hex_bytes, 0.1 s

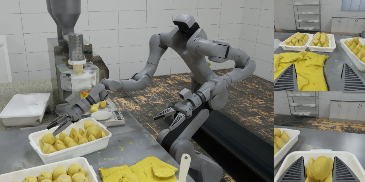R -446 720 1367, -73 45 -51, -58 0 82, 76. L 130 653 1313, -79 35 -50, -54 -1 84, 119. Base. Camera 865, 0 34 94, 100 0 0

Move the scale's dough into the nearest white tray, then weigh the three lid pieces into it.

7E88366DE8118107FD34A80080080080080080001C800800800
